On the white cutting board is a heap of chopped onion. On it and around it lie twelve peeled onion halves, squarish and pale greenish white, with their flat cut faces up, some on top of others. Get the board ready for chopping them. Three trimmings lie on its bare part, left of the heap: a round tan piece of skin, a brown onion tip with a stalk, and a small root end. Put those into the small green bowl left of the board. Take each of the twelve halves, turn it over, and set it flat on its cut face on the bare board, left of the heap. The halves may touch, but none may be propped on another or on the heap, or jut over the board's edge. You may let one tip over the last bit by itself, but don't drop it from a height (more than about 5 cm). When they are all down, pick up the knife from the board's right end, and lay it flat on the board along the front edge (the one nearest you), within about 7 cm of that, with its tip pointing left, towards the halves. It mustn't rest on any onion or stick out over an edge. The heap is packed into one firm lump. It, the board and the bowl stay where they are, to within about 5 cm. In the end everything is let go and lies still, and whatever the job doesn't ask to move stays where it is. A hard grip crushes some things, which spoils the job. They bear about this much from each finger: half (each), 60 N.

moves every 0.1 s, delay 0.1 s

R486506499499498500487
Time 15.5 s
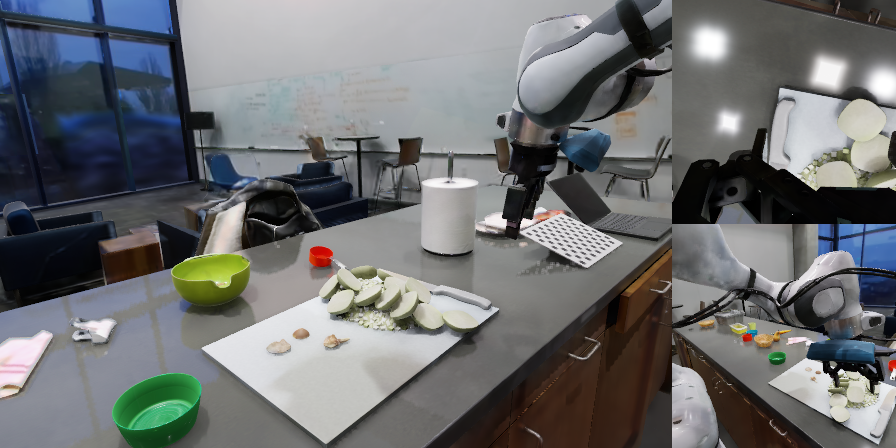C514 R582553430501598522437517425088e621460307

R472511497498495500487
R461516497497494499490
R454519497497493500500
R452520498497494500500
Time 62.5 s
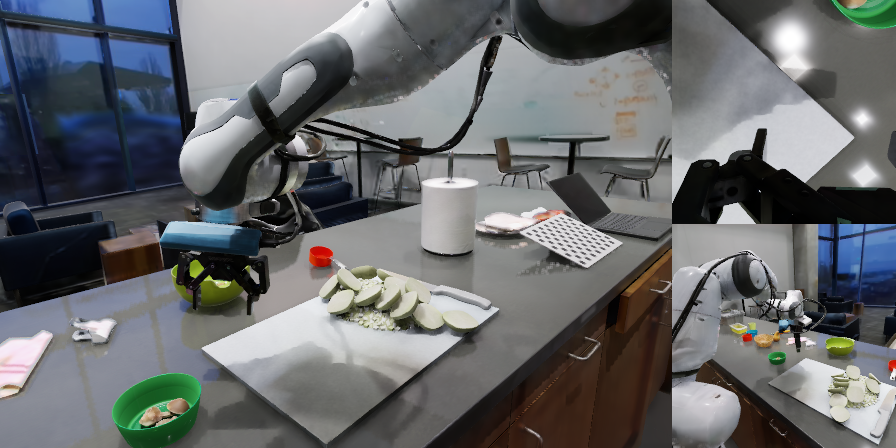C514 R449578409486599504401486503088e556474349

R531494519501493504500
R532494520502492504500
R532494521502491504500
R534494525502490505500
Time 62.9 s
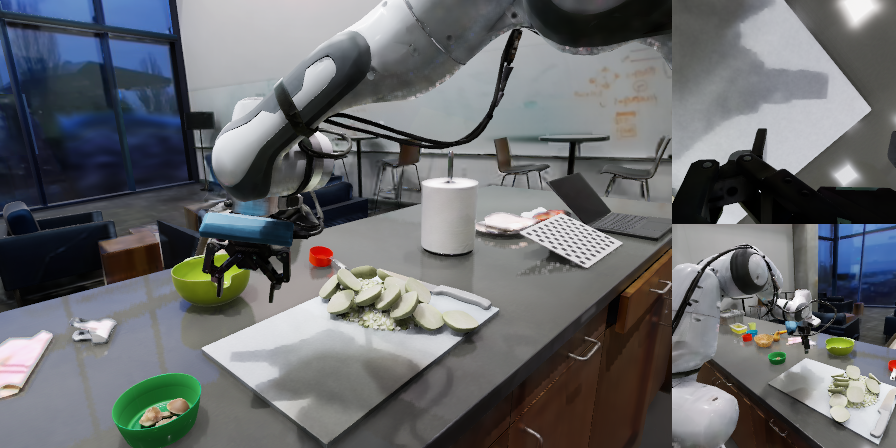C514 R457577419481598504402482495088e560472351

R529495518501493504500
R530495520501493504500
R530495522502492505500
R532495526502490505500
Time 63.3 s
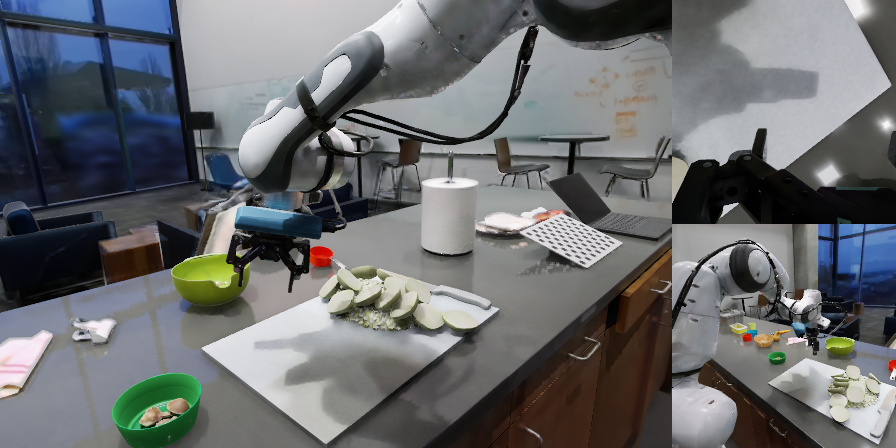C514 R464577428477597504403478488088e563470353

R527496519502492504500
R528496520502492504500
R528496521502492505500
R531496525502491505500
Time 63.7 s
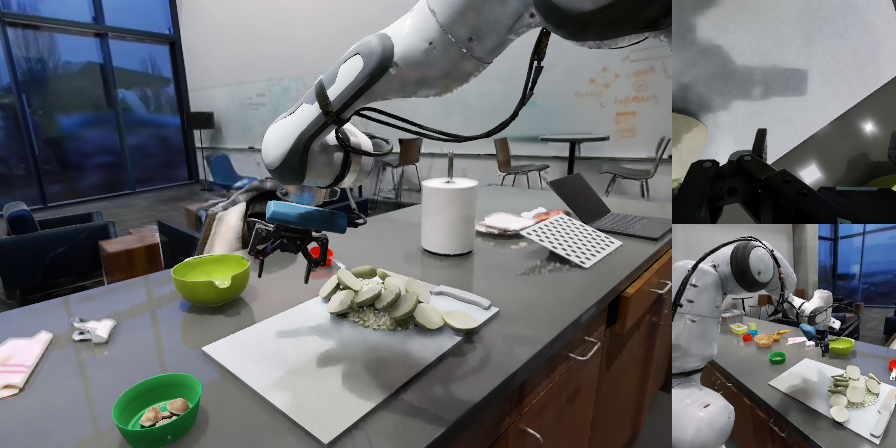C514 R470577437473596504405474481088e566470356

R526496519502493504500
R527496521502492504500
R527497522502491505500
R529498526502490505500
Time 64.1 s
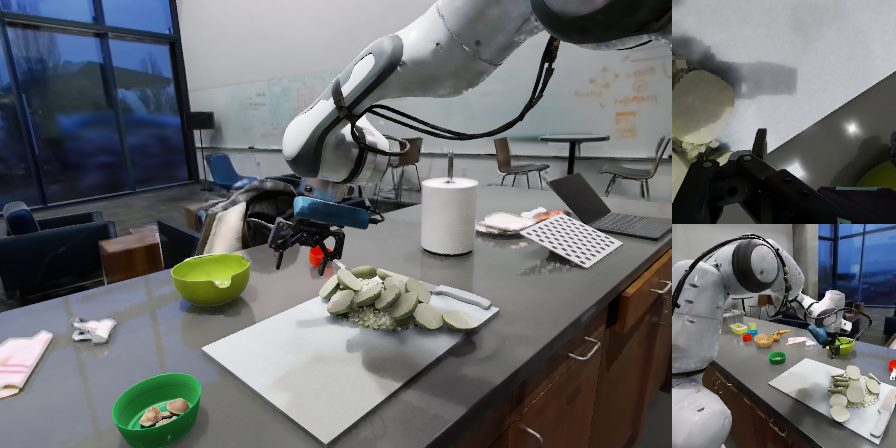C514 R478576446468595503408470474088e569470359

R524498520502492504500
R525499522502492503500
R524500524501491504500
R525501528501490504500
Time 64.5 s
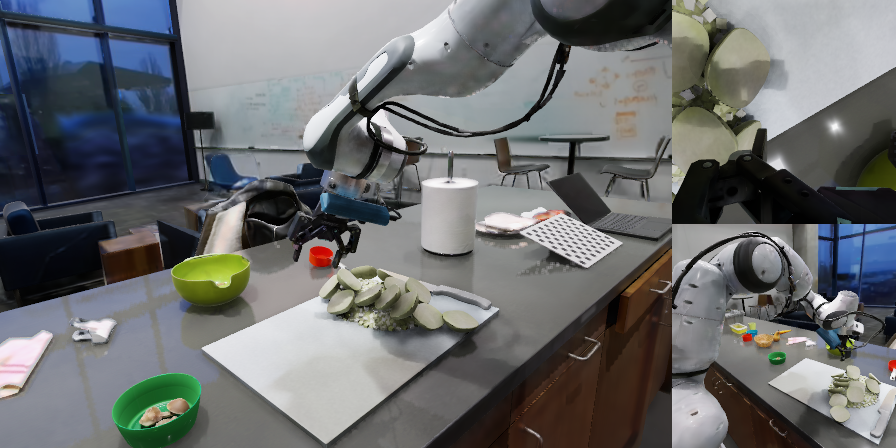C514 R486576455463593504412466467088e572470362

R520501523500492503500
R520502526501492503500
R519502528501491504500
R522502532501490505500
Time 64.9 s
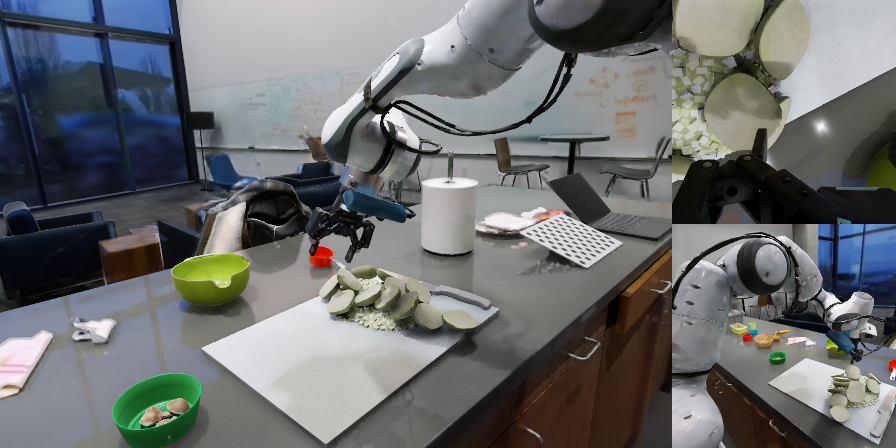C514 R493576464460591503416464460088e574472366

R517502526500492504500
R519502528500492504500
R519502530501491504500
R521502534501490505500
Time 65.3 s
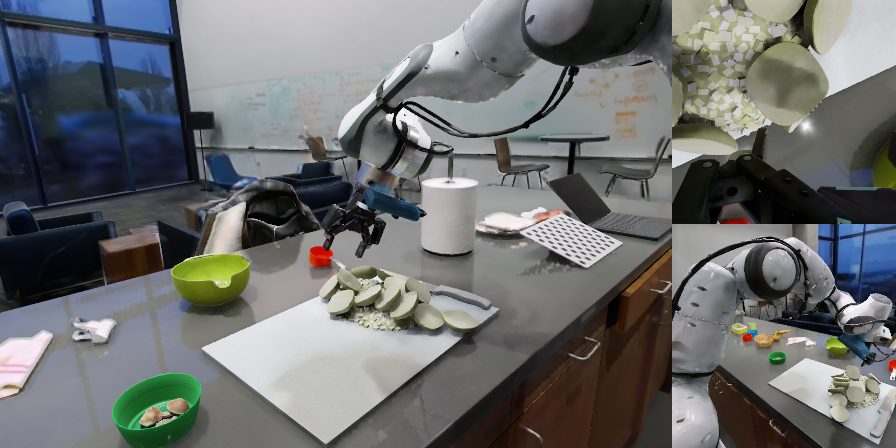C514 R500576473456590501420461454088e576474372

R516502527501491504500
R518503529501491504500
R519503531501491504500
R520502533501490505500
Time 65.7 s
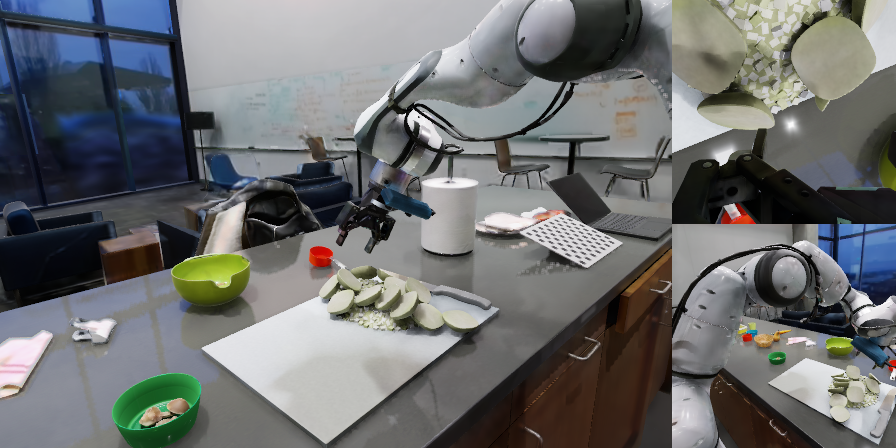C514 R506577482452588499425459448088e578478377

R516502528500492504500
R515502526500493504500
R511502522500493503500
R509502519501493503500
